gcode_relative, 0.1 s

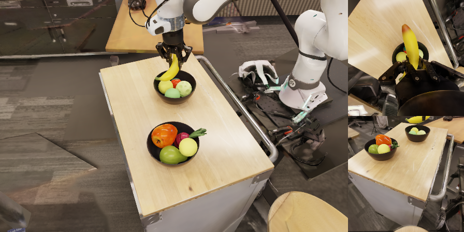R 541 -158 124, -6 3 -100, -73 68 7, 33. Camera 843 557 728, -25 -60 -76, -92 38 0

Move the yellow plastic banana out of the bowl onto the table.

G91 G1 X0.7 Y-10.9 Z-1.7 A0.9 B-0.3 C-1.9 S0.0
